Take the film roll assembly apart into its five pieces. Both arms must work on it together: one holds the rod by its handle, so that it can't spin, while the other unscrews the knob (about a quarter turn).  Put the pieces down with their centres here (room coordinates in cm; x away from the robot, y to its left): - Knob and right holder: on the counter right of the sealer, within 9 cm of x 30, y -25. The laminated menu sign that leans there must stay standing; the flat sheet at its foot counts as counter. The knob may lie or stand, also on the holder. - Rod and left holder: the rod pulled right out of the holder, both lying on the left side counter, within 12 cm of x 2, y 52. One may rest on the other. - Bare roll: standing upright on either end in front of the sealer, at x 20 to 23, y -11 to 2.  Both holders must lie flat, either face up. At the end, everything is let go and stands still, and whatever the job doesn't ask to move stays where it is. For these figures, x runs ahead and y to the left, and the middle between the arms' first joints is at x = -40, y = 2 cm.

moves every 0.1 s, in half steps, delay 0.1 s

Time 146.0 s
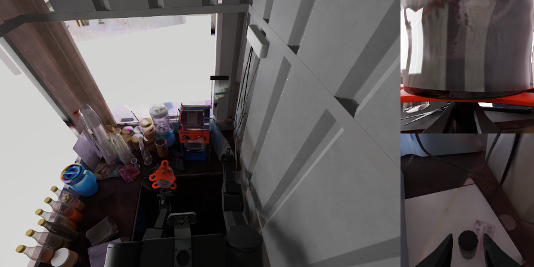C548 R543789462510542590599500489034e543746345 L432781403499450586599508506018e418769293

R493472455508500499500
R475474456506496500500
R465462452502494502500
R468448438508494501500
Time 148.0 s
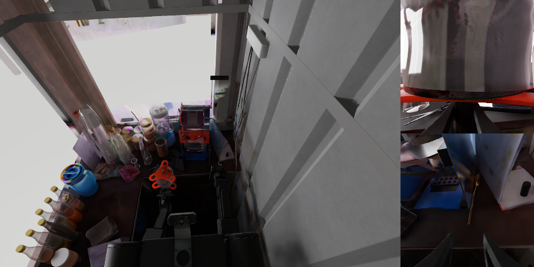C548 R514766420480539590597522512034e537769303 L432781403499450586599508506018e418769293

R460484461501492512500
R450482461501490514500e498504476
R445476456501488518500e504504476
R439474446501486514500
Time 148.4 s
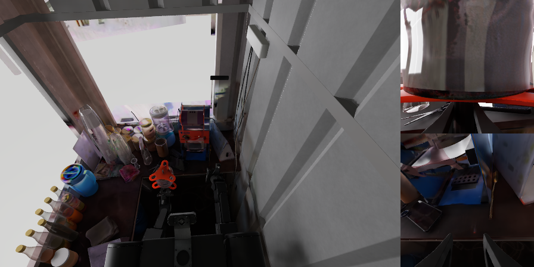C548 R502761412467535588592534521034e535770298 L432781403499450586599508506018e418769293

R464484462501492510500
R460480463501492514500
R445478456501490518500e499502478
R435472448501488518500e502502474
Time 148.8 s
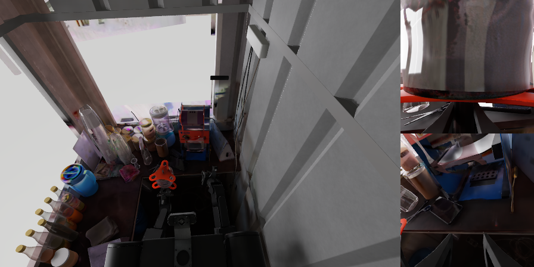C548 R496758406461533586588541525034e535770294 L432781403499450586599508506018e418769293

R453482459501488510500
R464480464501492512500
R453480457501490516500
R439474446501488518500e501502478
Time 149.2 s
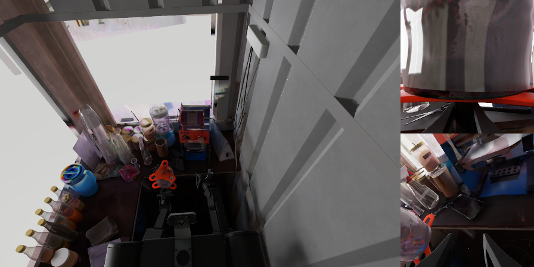C548 R487754399451528583582549531034e534771292 L432781403499450586599508506018e418769293

R455480459499492514500e513500491
R457476459503488510500
R459478459501490514500
R445478450499488516500
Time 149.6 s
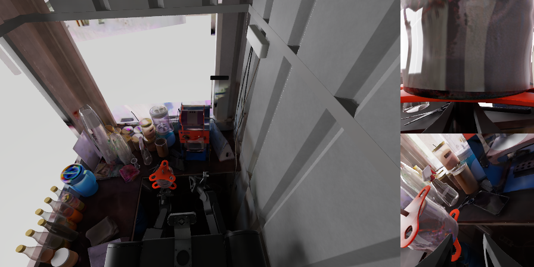C548 R477750391443522579574556537034e534771290 L432781403499450586599508506018e418769293

R454480461499492516500e503500490
R462480467501494514500e514500499
R470486468504492506500
R476484474501494508500
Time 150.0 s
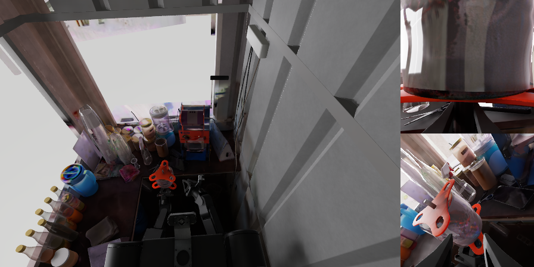C548 R468746385436517575565563542034e534771288 L432781403499450586599508506018e418769293

R478488474499494508500
R479490479499496508500e512500503
R481490481499498508500e517498509
R483492481
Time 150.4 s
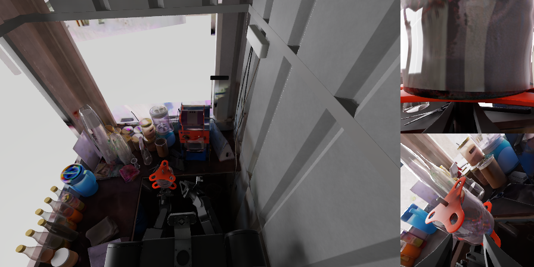C548 R463744380433513573560567543034e534771288 L432781403499450586599508506018e418769293

R493490489502498502500
R489486489502496504500
R489488489502498506500e511498509
R491488489e515498511
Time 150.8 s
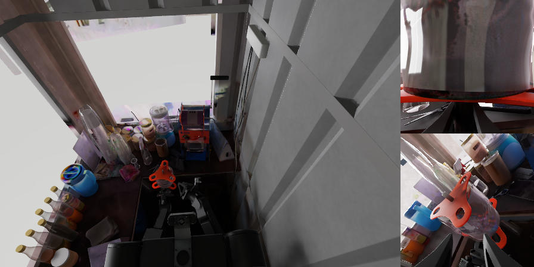C548 R462744379432512572559568544034e536771288 L432781403499450586599508506018e418769293

R496492494
R502492500
R500492500
R500492498
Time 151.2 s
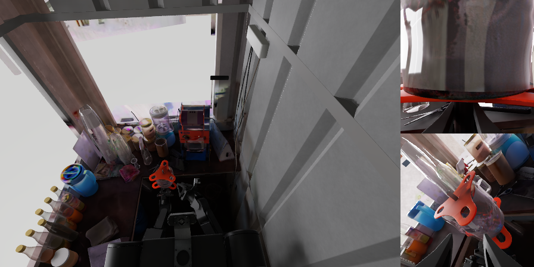C548 R461743378431512571558568545034e538771289 L432781403499450586599508506018e418769293

R500492498
R502494500
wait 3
R494502506493500514500
R487508511484500529500
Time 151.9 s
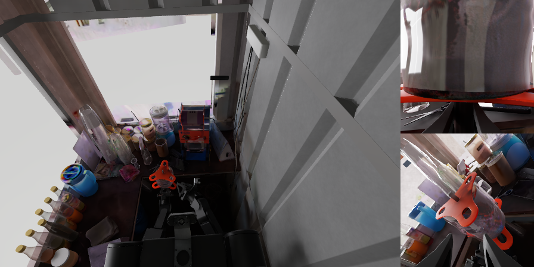C548 R460742378430510571556570545034e537771289 L432781403499450586599508506018e418769293

R489516517480502533500
R487526519476504530500e480502495
R487530517476504530500e488500497
R483530513478500529500
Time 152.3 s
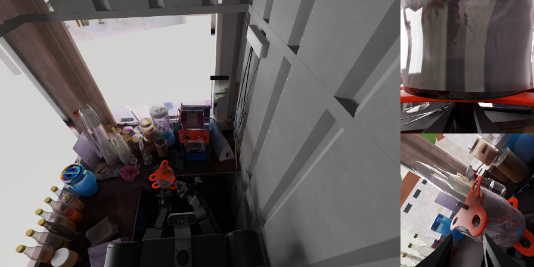C548 R458742381429500571534588534034e532771289 L432781403499450586599508506018e418769293

R483530515478500531500
R485526519478504533500
R483528521476502530500e486500507
R481532521474502530500e497498516
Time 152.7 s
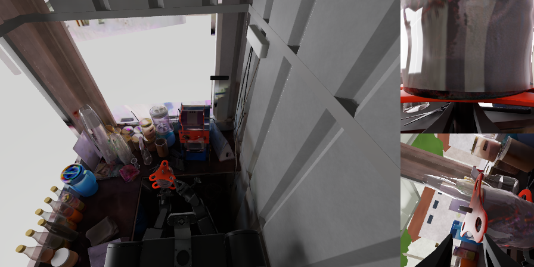C548 R454742383430492571513596524034e529771288 L432781403499450586599508506018e418769293

R485528511487500511500
R485516513491500507495
R483508513493500510495e506498524
R483506515491500511500e512496533
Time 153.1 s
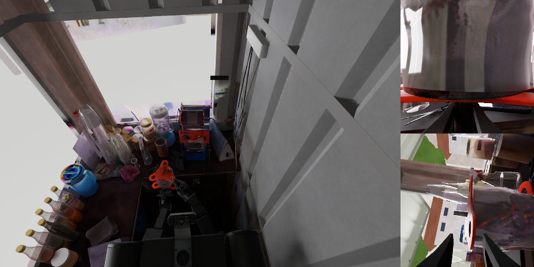C548 R452745386432490573501599515030e528771290 L432781403499450586599508506018e418769293

R481506511496496504500
R489514511494498506500
R487514511491500507500
R489510513493502508500e510496527
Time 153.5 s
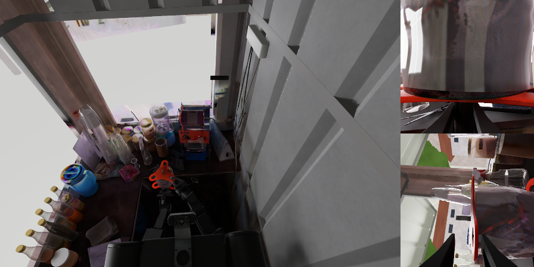C548 R449745388432488572495599511029e529770296 L432781403499450586599508506018e418769293

R491504511496502506500e520496533
R490508501500496496500
R500516500
R496516498
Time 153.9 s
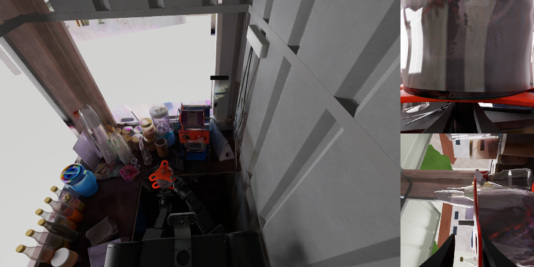C548 R449743390433486573491599511029e531770299 L432781403499450586599508506018e418769293

R498514498
R496514498
R498510498
R498506500
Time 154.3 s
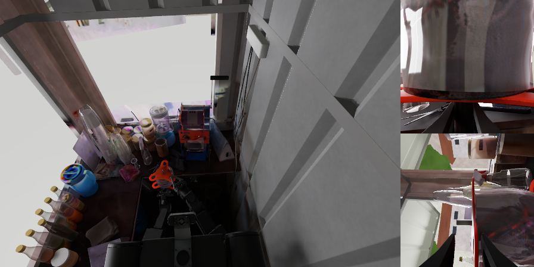C548 R448745390433487573491599510029e531770299 L432781403499450586599508506018e418769293

hold
hold
hold
R500500500500500500472
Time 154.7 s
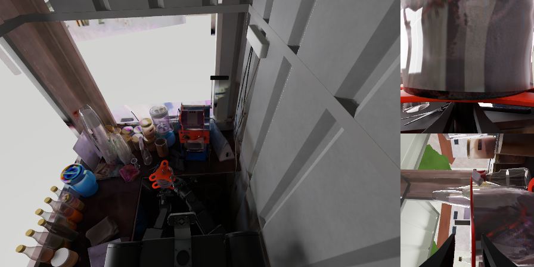C548 R448745390433487573491599510029e531770299 L432781403499450586599508506018e418769293

R500500500500500500472
R500500500500500500485
hold
hold
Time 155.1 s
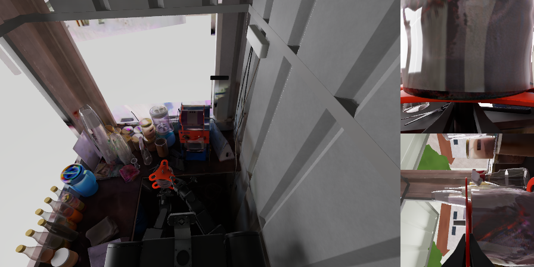C548 R448745390433487573492599509003e531770299 L432781403499450586599508506018e418769293

hold
R502488498
R502476498
R504456496
R506440494e516494527
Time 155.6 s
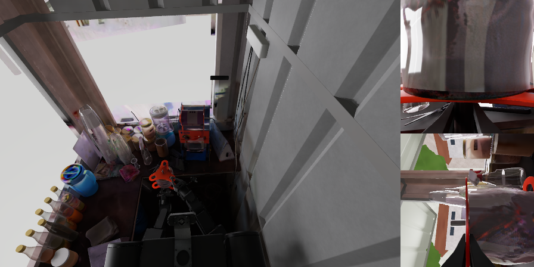C548 R448746390432491573494600507003e531770300 L432780403499450586599508506018e418769293

R508428495506500504498e520492533
R506424494510498499498
R526436496506504500498
R544442499506510502498
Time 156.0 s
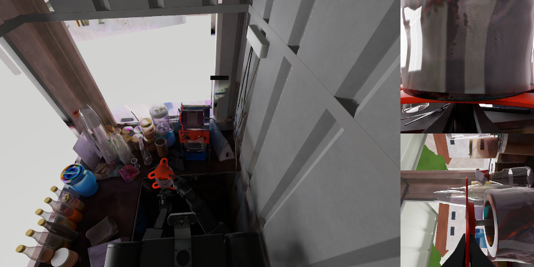C548 R449737389432491573494600506003e533769303 L432781403499450586599508506018e418769293

R568456504504518502498
R585478512502522502498e541500487
R588494510500522500498e547500481
R583512513500520496498
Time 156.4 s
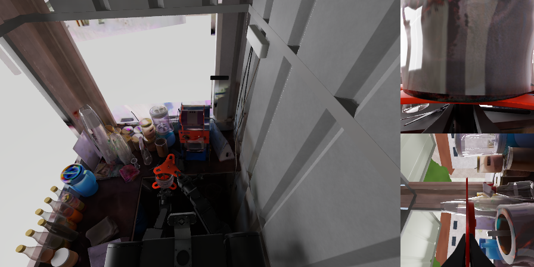C548 R460731390441490580493599508003e536769302 L432781403499450586599508506018e418769293

R579516519500520500498
R577526521498522500498
R553522515498514500498
R549526515496514498498
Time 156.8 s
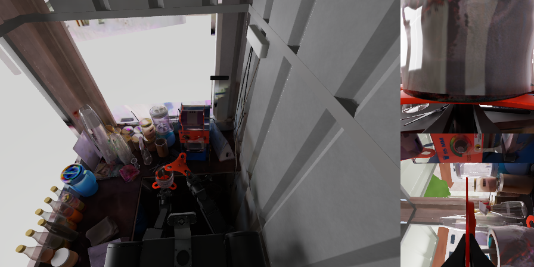C548 R474734393452490587494600508003e542769297 L432781403499450586599508506018e418769293

R561530522496518498498
R577542525496522498498
R555536518496514498498
R551534517496514498498
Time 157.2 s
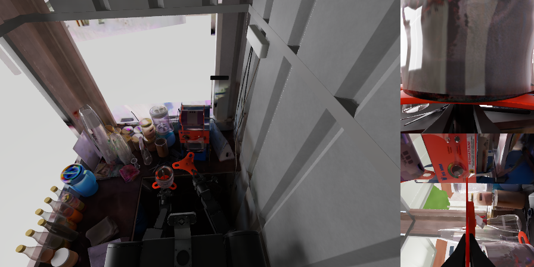C548 R484739397461492592496600507003e545769294 L432781403499450586599508506018e418769293

R561532522498518498498
R577544525494522498498
R555536518494516496498
R553532515496514498498
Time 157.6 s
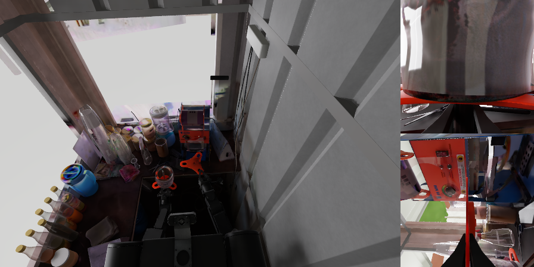C548 R493744400470493595496600506003e546769292 L432781403499450586599508506018e418769293

R561530520498518498498
R579544525494522498498e497502482
R553536515494514498498e495502484
R553536515496516498498
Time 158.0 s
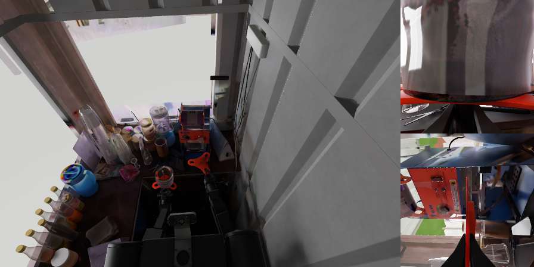C548 R503749404480495598497600505003e547769290 L432781403499450586599508506018e418769293

R555534520498518498498
R571548525494522498498
R547532517496514498498
R543532519498512498498
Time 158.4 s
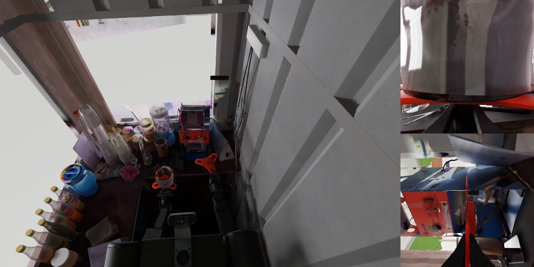C548 R513756407490497599498600503003e547769289 L432781403499450586599508506018e418769293

R551538523498514498498
R566554530494518498498
R560554534496518498498
R556552536498516498498e487500521
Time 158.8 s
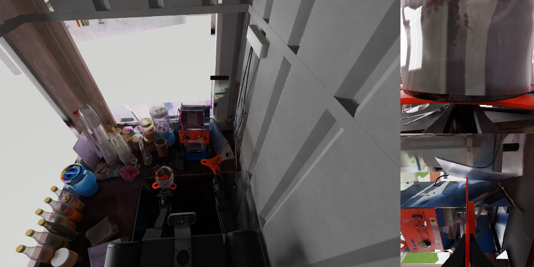C548 R522764411500498600498600502003e547769290 L432781403499450586599508506018e418769293

R554558536496516498498
R536540524496512498498
R527540524498510498498
R534544528500512500498
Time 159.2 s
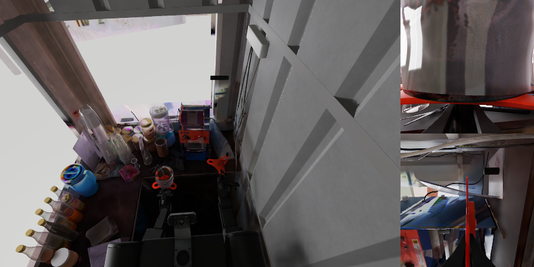C548 R529773416506500600500600500003e546769293 L432781403499450586599508506018e418769293

R540556535496512500498
R529542522496508500498
R519536517496506500498
R517530519498506498498
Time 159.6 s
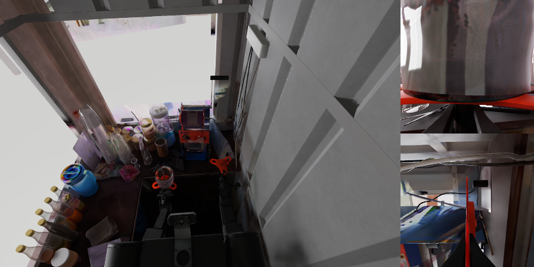C548 R534782420512500599500600500003e546769298 L432781403499450586599508506018e418769293

R517526523
R513524519500504500498
R511516511
R507512511
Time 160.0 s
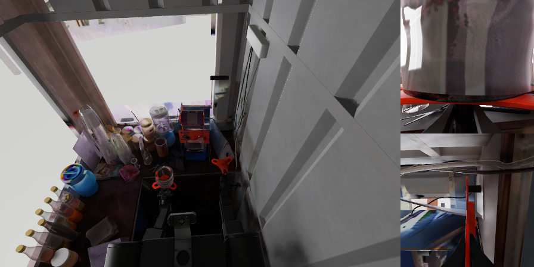C548 R536786423514500599500600500003e545768302 L432781403499450586599508506018e418769293

R503508510
R501510514
R499510512
R499510512
